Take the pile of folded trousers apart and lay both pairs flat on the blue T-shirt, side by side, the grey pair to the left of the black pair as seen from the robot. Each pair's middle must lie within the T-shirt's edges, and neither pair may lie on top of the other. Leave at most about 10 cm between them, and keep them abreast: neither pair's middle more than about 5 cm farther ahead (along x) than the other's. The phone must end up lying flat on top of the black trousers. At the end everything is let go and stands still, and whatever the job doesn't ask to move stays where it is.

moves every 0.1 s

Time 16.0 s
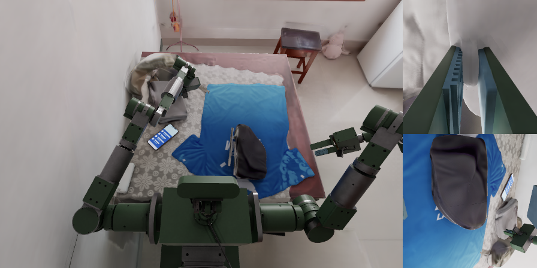C561 R622711350421561496439421496082e627613319 L471752456473591530410487459009e458664360

L499501499500499500491
L500501499
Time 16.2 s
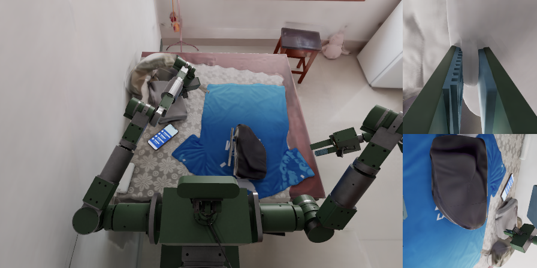C561 R622711350421561496439421496082e627613319 L471752456473591530410487459009e458664360

L500502498
L500502499
hold
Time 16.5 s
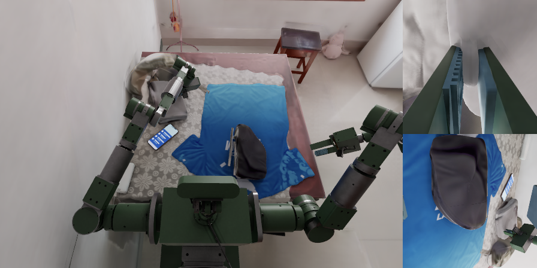C561 R622711350421561496439421496082e627613319 L471752456473591530410487459009e458664360

L499501499
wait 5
L500501499
L500501499
L499502499
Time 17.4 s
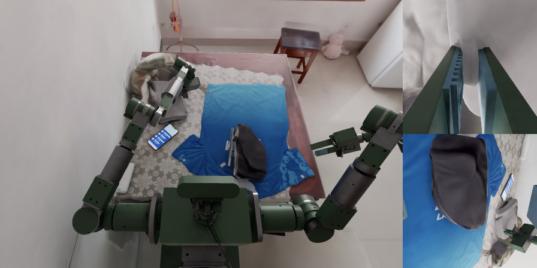C561 R622711350421561496439421496082e627613319 L471752456473591530410487459009e458664360

L498488499
L496475499
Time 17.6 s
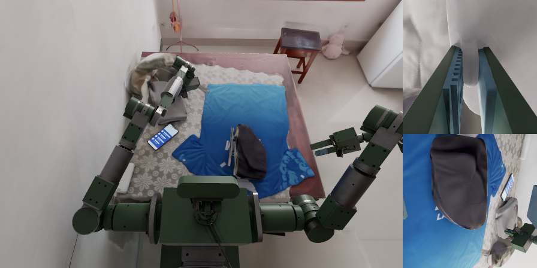C561 R622711350421561496439421496082e627613319 L470750455473592529410486458009e458663360

L494467500
L494463501
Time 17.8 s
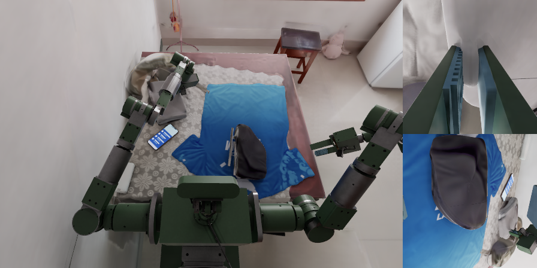C561 R622711350421561496439421496082e627613319 L469745455472592528410485458009e457661359

L491463501
L489464501
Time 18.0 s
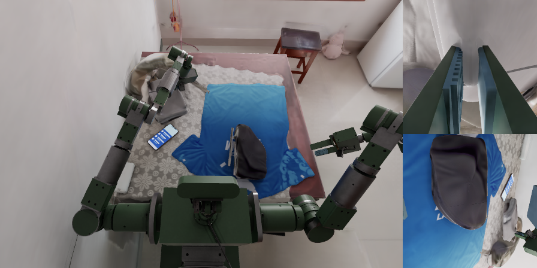C561 R622711350421561496439421496082e627613319 L467735455472592528410486458009e455657358

L487466501
L486469501
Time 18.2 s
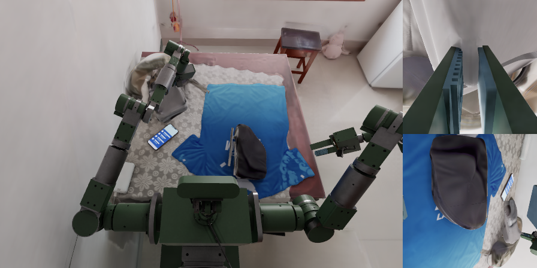C561 R622711350421561496439421496082e627613319 L464728455472592528410486458009e453654358

L488474500
L490479499e489487498
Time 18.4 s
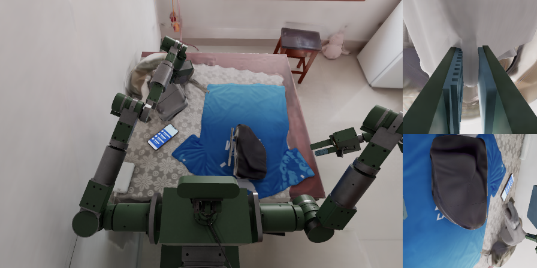C561 R622711350421561496439421496082e627613319 L462723455472592528410486458009e451651357

L492484498e490488498
L492486498
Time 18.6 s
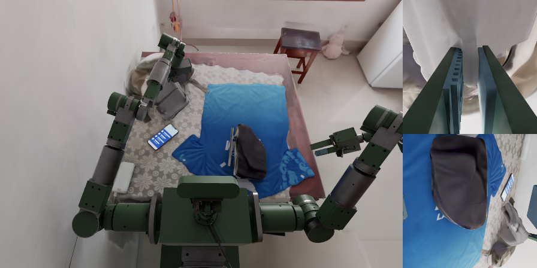C561 R622711350421561496439421496082e627613319 L460720454473592528410486458009e449649356

L494483490
L495480482
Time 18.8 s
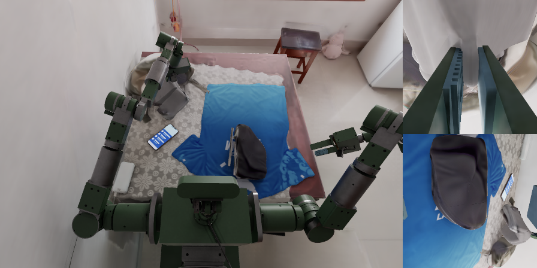C561 R622711350421561496439421496082e627613319 L458717451472592528410486458009e449644353

L499479472501502500492
L503481464501503499492
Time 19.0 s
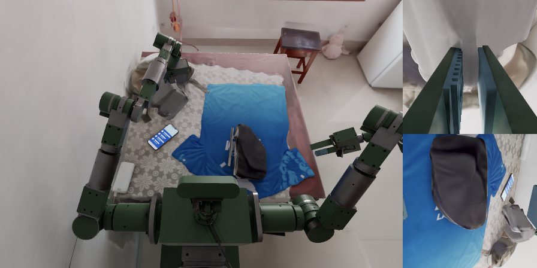C561 R622711350421561496439421496082e627613319 L458713444473592528410486459009e449636346

L509487456502505498492
L515493451503508498492
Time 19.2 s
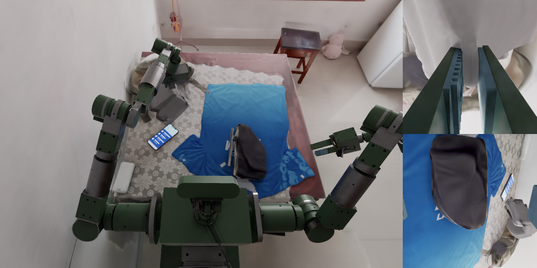C561 R622711350421561496439421496082e627613319 L461712434476592530408488463009e450627335

L517496448503509498492e492461448
L517496449504510497492e487465451
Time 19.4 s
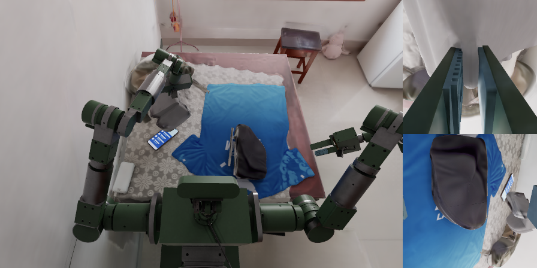C561 R622711350421561496439421496082e627613319 L465712422480592534405490470009e449620324

L517497449504510497492
L517497449504509497492
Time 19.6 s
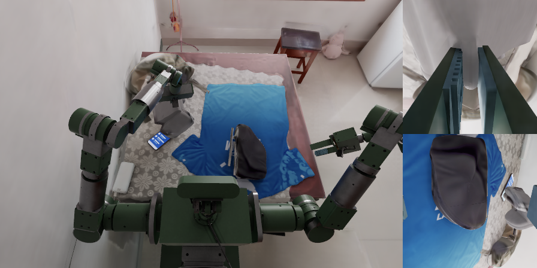C561 R622711350421561496439421496082e627613319 L469712411485591538403493477009e447614313

L517498449503509497492
L517498449503510497492
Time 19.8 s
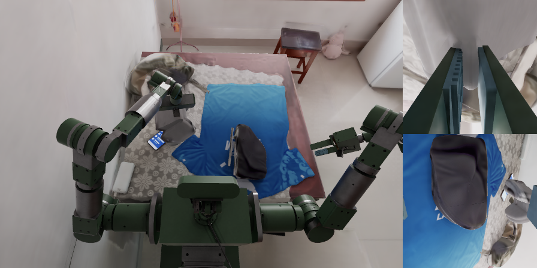C561 R622711350421561496439421496082e627613319 L472712400490591540401496484009e445610303

L517499450504510497492
L518499450503509498492
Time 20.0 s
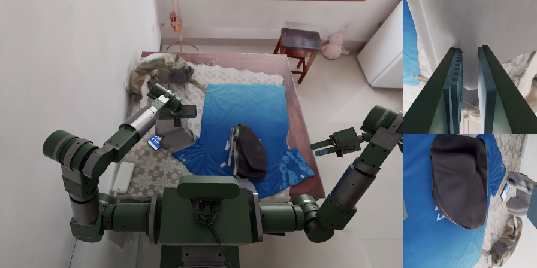C561 R622711350421561496439421496082e627613319 L476712388494590543400498491009e443607294

L524504464503507498492e496495474
L528510477502505498492e505500489
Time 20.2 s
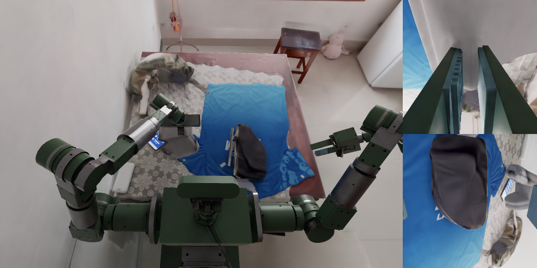C561 R622711350421561496439421496082e627613319 L482714381498590544400500496009e444607289

L530514493
L531515507
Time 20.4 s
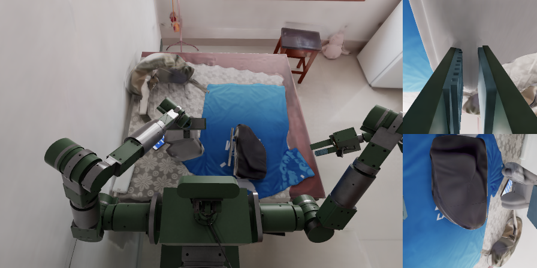C561 R622711350421561496439421496082e627613319 L488716381499589545400501497009e447608290

L528515514
L527513517
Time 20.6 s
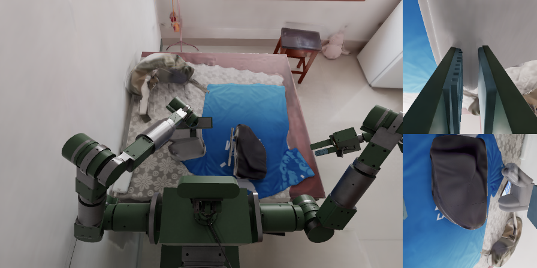C561 R622711350421561496439421496082e627613319 L495719385499589545400501497009e453611294

L527513517
L527514516e514513527
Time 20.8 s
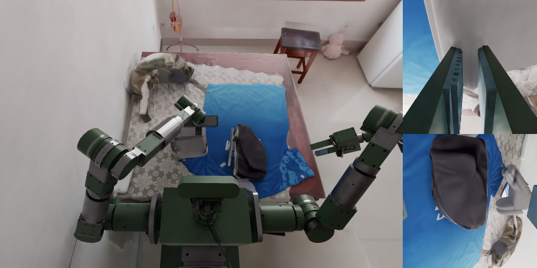C561 R622711350421561496439421496082e627613319 L500722388499589545400500497009e457613299

L527516508500500498492e509510525
L528517501499500497492
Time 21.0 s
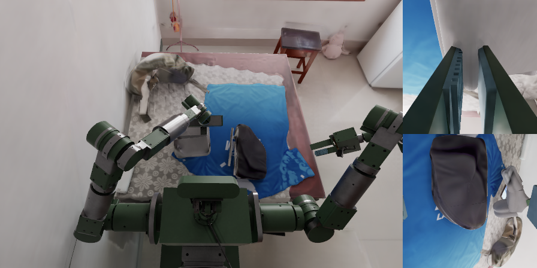C561 R622711350421561496439421496082e627613319 L506725390501589545400502497009e459616303

L527518495499500496492
L526519491499500495492
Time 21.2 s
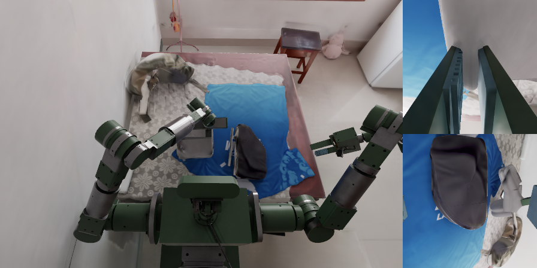C561 R622711350421561496439421496082e627613319 L512729389504590544400506497009e461618305

L523519487497500495492e502505513
L520520483496501496492e498504515
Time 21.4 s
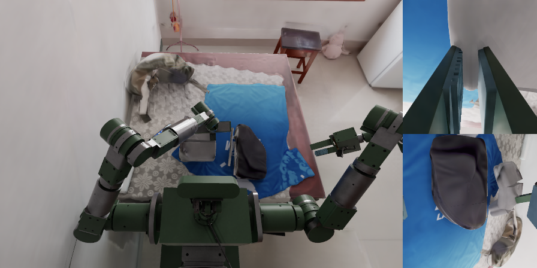C561 R622711350421561496439421496082e627613319 L517733385507590542400509496009e462619307

L518520482496501496492
L517519482496501496492
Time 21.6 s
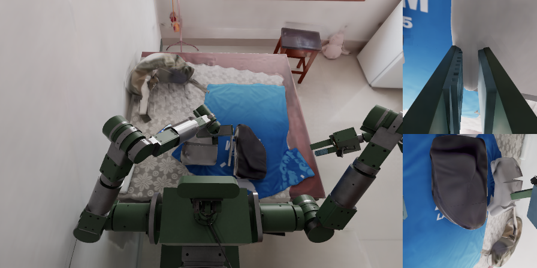C561 R622711350421561496439421496082e627613319 L520737382510591540401512497009e463620309

L517520485498500497492
L517521489499500497492
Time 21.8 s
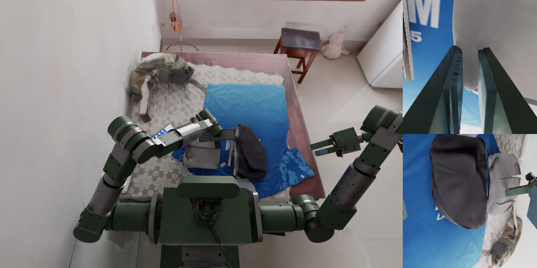C561 R622711350421561496439421496082e627613319 L524742379512592538401514497009e465621310

L516520491e509510510
L516520492500500498492e508511513
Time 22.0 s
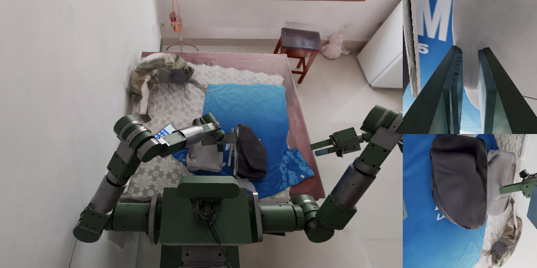C561 R622711350421561496439421496082e627613319 L528746377513591538401516496009e467624312

L515519493
L513518493
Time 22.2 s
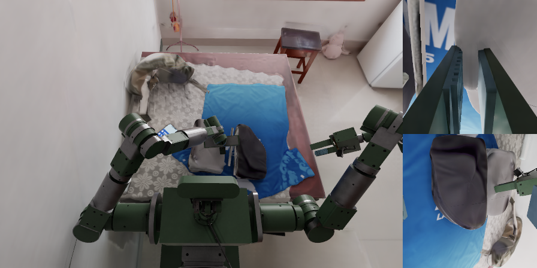C561 R622711350421561496439421496082e627613319 L531749376514591539402517496009e468626315

L507510496
L503502499
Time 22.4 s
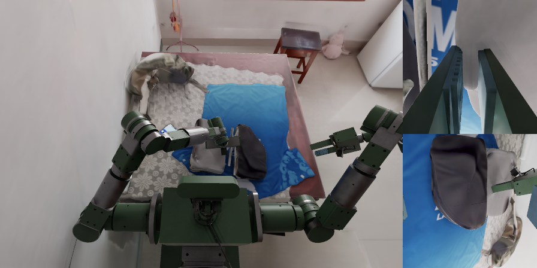C561 R622711350421561496439421496082e627613319 L532750376514591539402517497009e468627318

hold
hold
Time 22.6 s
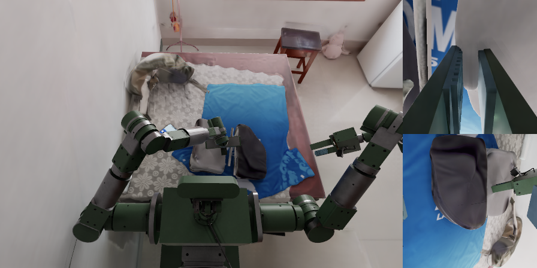C561 R622711350421561496439421496082e627613319 L532750376514591539402517497009e468627318

hold
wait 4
L501501499499500499516
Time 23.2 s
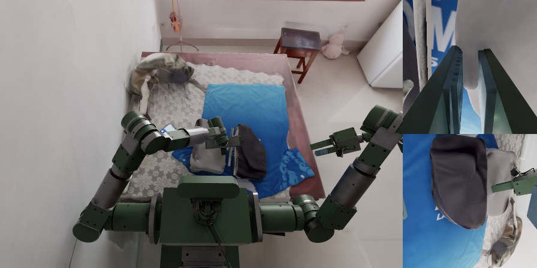C561 R622711350421561496439421496082e627613319 L532750376514591539402517497009e468627318

L501500499499500499516
L500500499500500500507
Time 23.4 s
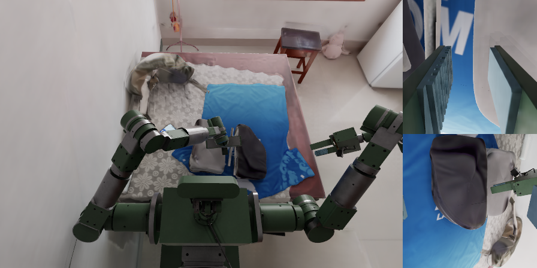C561 R622711350421561496439421496082e627613319 L533750376516591539402519497024e467627319

L499501499
L499501498
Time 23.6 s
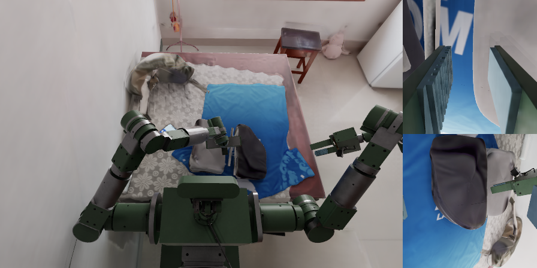C561 R622711350421561496439421496082e627613319 L533750376516591539402519497024e467627319

L499501498
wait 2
L499490499
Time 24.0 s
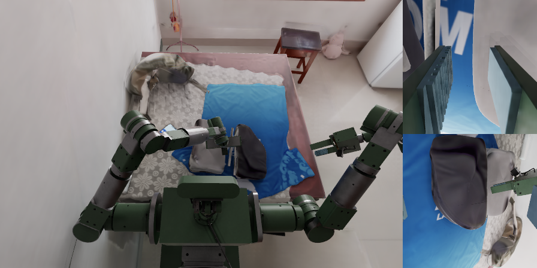C561 R622711350421561496439421496082e627613319 L533750375516591539402518497024e467626318

L498480499
L490467500498501501516
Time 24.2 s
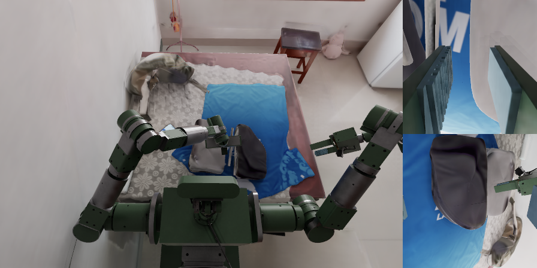C561 R622711350421561496439421496082e627613319 L531745375515592537402517497030e464624318

L482457500495501503516
L476453500494501504525e458482512
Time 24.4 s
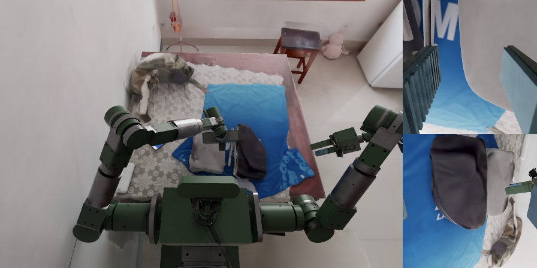C561 R622711350421561496439421496082e627613319 L526735375512593533401514497048e456620320

L474453500493501504521e457484511
L475456500494501503523
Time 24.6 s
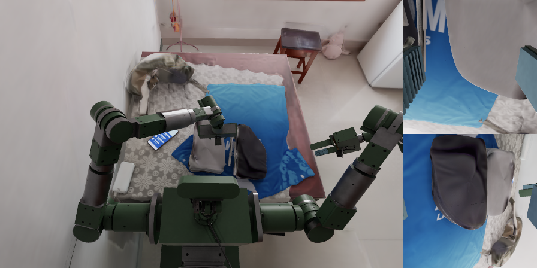C561 R622711350421561496439421496082e627613319 L521726375510595529401511498068e448617322

L477459500494501503517
L484470500496501502512
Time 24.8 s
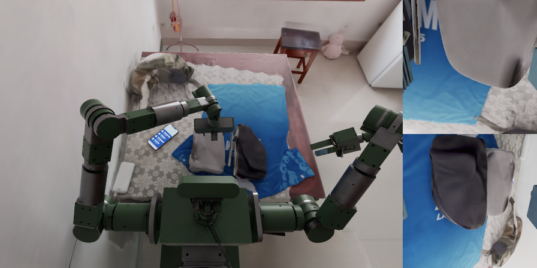C561 R622711350421561496439421496082e627613319 L516718375508597525400509498081e442615322

L490480500497500501508
L495491499
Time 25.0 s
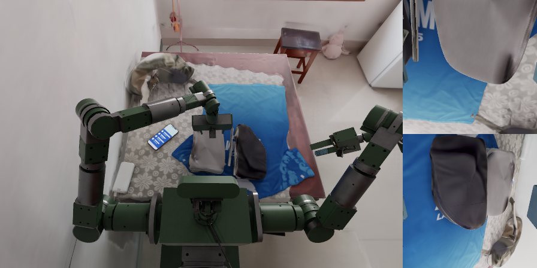C561 R622711350421561496439421496082e627613319 L514714374507597523400508498086e440614322

L499498500
hold
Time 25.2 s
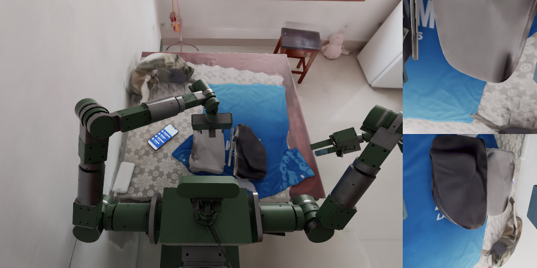C561 R622711350421561496439421496082e627613319 L514714375507597523400508498086e440614322

hold
L499501500e500500499
L498503499500502501500e501500499
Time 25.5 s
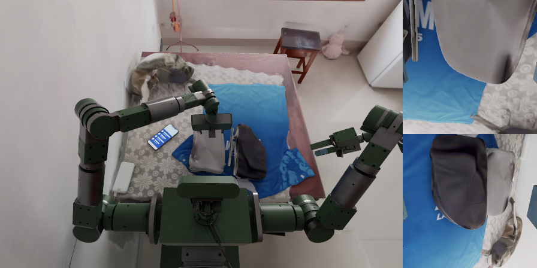C561 R622711350421561496439421496082e627613319 L514714374507597522400507498086e440614322

L496505498499503502500e502500499
L493508498498504502500e502500498
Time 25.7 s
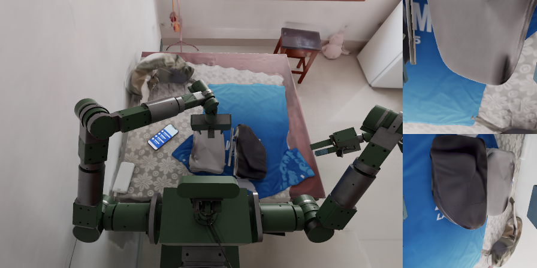C561 R622711350421561496439421496082e627613319 L513716374506598521400506501086e440614322

L490510498497505503500e502500498
L489512497497505503500e503500498
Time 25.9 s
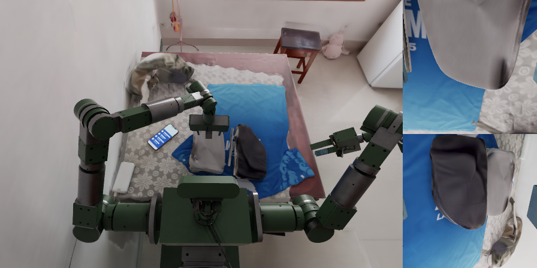C561 R622711350421561496439421496082e627613319 L510718373505598519400504505086e440614322

L487514496496506503500e503500498
L485515496496507503500e503500497
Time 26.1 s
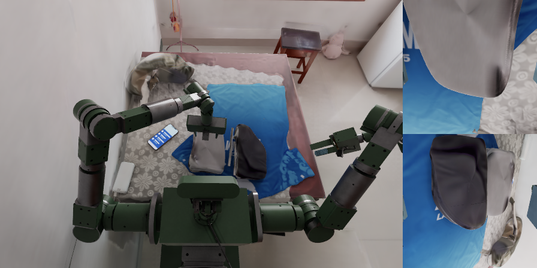C561 R622711350421561496439421496082e627613319 L508720373503599516400502509086e441614321

L483516496495508503500e504500497
L482516495495508503500e505501497
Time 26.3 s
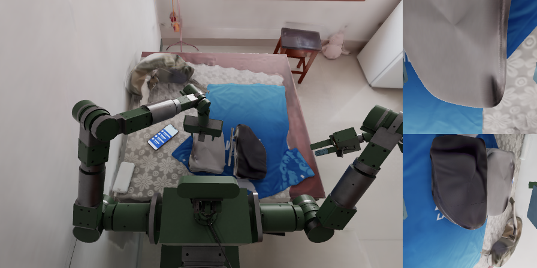C561 R622711350421561496439421496082e627613319 L503725371502599511401500517086e442614320

L481516496495508503500e505501497
L480516497494508503500e506501497
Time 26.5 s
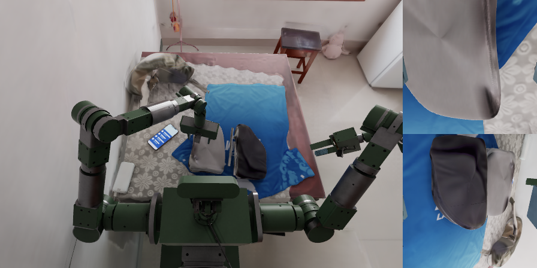C561 R622711350421561496439421496082e627613319 L499728371500600507403498524086e443614320

L479515497495508502500e505501496
L478515497495508501500e504500496
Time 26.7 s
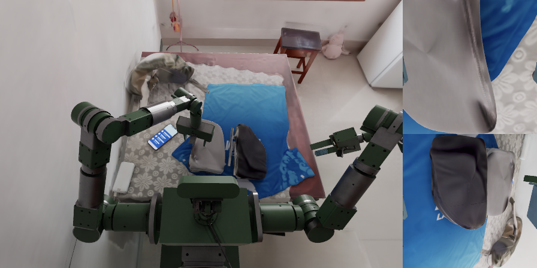C561 R622711350421561496439421496082e627613319 L494732370499600503405498531086e444614319

L478514499495508500500e505501496
L478513500495508499500e506501496
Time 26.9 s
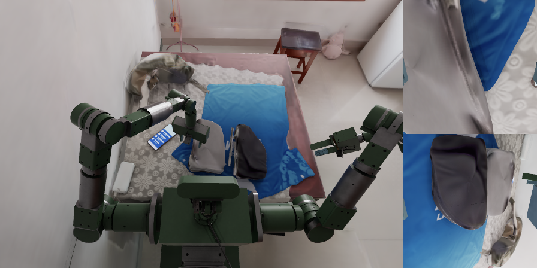C561 R622711350421561496439421496082e627613319 L490735370499600499407500537086e445615318

L477512501496508499500e505501496
L477510503497507498500e505501496
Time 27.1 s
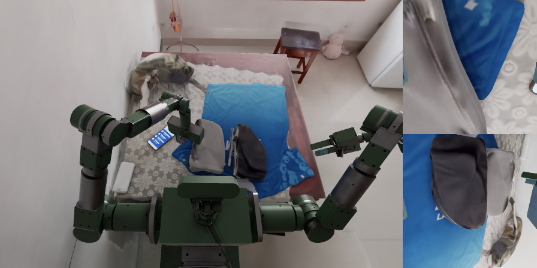C561 R622711350421561496439421496082e627613319 L485738370500600496410502543086e446615317

L478509504498507497500e505501496
L477508505499507497500e505501496
